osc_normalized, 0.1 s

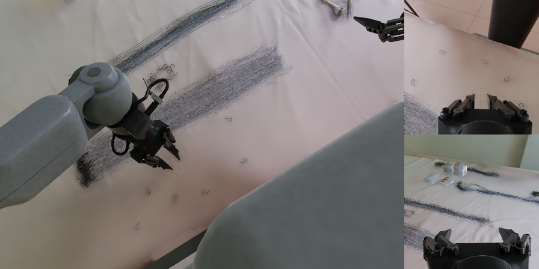R 299 -454 226, 76 29 -58, 37 -93 1, 89. L 255 3 33, -46 -18 -87, -37 93 0, 25. Camera 116 17 1091, 15 -9 -98, -52 -85 0

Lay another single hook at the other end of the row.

[0.000, 0.000, 0.000, 0.000, 0.000, 0.000, -1.00, 0.013, -0.093, 0.000, -0.002, 0.000, 0.112, 0.42]
